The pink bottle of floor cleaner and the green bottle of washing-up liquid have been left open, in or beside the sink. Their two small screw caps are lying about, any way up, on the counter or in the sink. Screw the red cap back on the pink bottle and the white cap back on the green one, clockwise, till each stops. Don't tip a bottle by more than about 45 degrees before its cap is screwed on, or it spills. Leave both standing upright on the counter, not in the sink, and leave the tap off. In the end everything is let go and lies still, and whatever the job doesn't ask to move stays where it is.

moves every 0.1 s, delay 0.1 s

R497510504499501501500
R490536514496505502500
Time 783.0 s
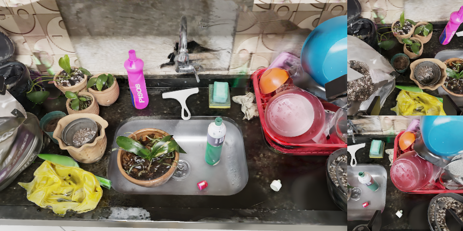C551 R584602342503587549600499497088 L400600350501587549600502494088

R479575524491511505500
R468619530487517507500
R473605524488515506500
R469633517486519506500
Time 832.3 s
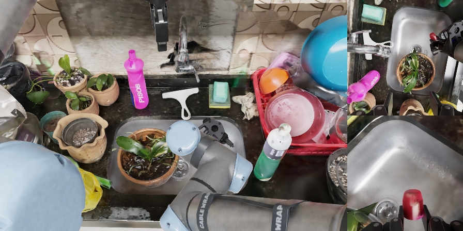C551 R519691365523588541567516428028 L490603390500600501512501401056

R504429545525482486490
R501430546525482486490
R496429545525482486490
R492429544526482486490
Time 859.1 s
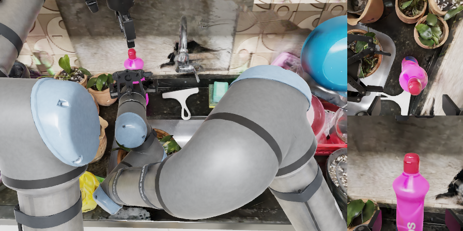C551 R463656421491531595600499510087 L461630431500600500466500594086

hold
hold
hold
hold
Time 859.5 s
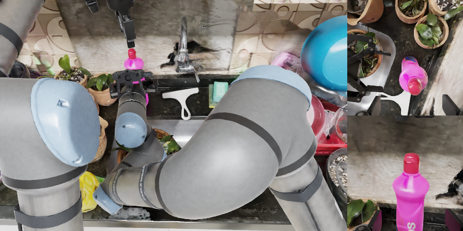C551 R463656421491531595600499510087 L461630431500600500466500594086

hold
hold
hold
hold
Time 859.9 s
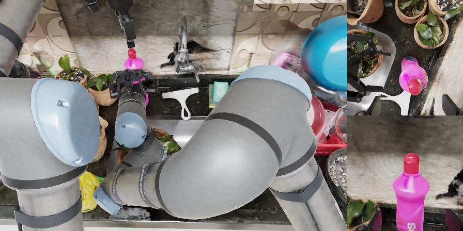C551 R463656421491531595600500510087 L461630431500600500466500594086

done
